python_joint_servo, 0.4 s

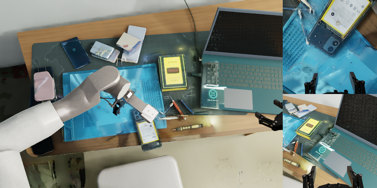R joints -55 29 79 -126 32 41 66, 255 -456 207, 76 28 -59, 33 -94 -1, 70. L joints -85 15 97 -83 0 18 -79, 413 -11 53, -1 -4 -100, -66 75 -2, 70. Camera 153 -23 969, 30 -6 -95, -21 -98 0
right.servo_j([-0.955, 0.508, 1.385, -2.197, 0.560, 0.722, 1.156])
right.gripper.move(0.070)
left.servo_j([-1.487, 0.258, 1.690, -1.441, -0.007, 0.318, -1.376])
left.gripper.move(0.070)

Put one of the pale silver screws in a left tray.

left.servo_j([-1.526, 0.235, 1.749, -1.436, -0.034, 0.298, -1.364])
